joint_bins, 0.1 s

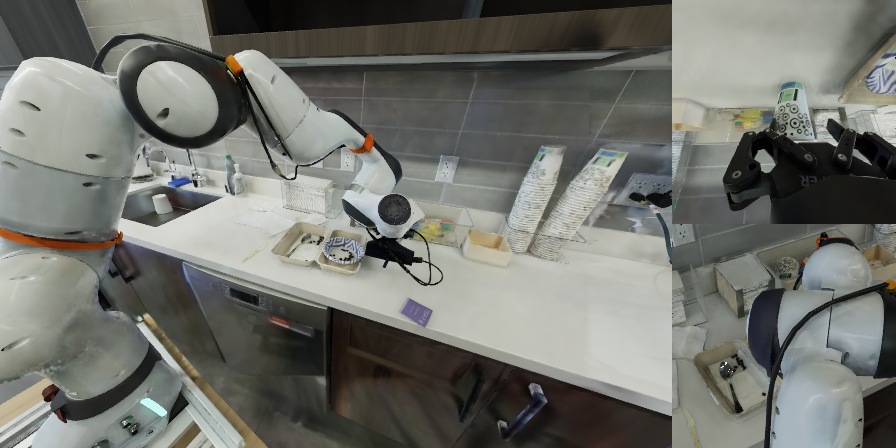R joints -25 29 -1 -105 85 148 -111, 706 -273 85, 75 20 -63, -24 97 2, 88. Camera 35 -461 492, 74 47 -49, 55 -84 3

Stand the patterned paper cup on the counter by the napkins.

128 130 128 130 128 128 128 254
